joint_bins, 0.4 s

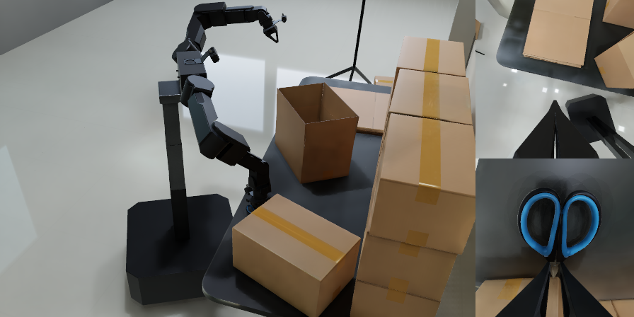R joints -71 88 113 -100 18 51 8, 323 -555 25, 5 -25 -97, 93 37 -5, 15. L joints 127 -67 -116 92 103 8 -68, 600 398 405, 48 -12 -87, -25 -97 0, 0. Torso joints 78. Base. Camera -24 -1955 1297, 14 81 -56, 98 -17 0

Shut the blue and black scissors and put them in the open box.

99 149 97 96 117 172 119 0 128 128 128 128 128 128 128 0 128 128 128 128
